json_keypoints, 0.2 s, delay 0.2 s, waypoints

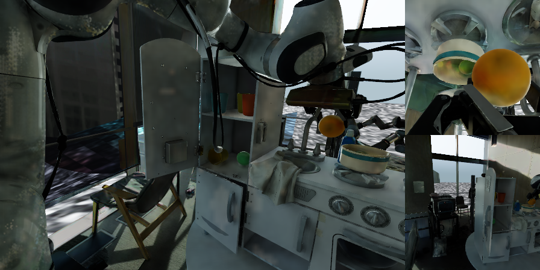R 615 -417 175, 59 -26 -77, 37 93 -3, 64. Camera -73 -353 266, 86 46 -24, 48 -88 3
{"arm": {"points": [544.0, -386.5, 267.2, 599.4, -456.5, 176.6, 630.3, -378.0, 174.2]}}

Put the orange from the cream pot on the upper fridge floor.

{"arm": {"points": [477.5, -241.1, 192.3, 549.0, -287.8, 105.2, 563.0, -246.4, 105.5]}}
